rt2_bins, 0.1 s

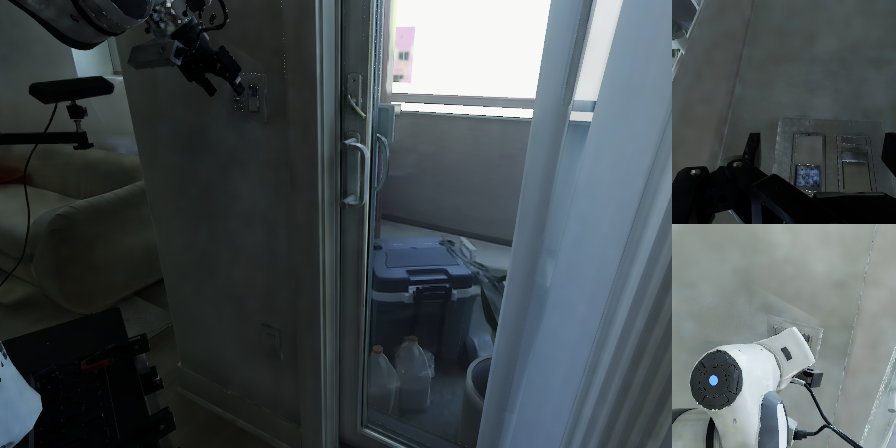R 504 298 435, 58 17 -80, -36 93 -7, 88. Camera 187 -580 521, 52 75 -41, 82 -57 -1

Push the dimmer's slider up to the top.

0 127 132 128 130 128 129 0
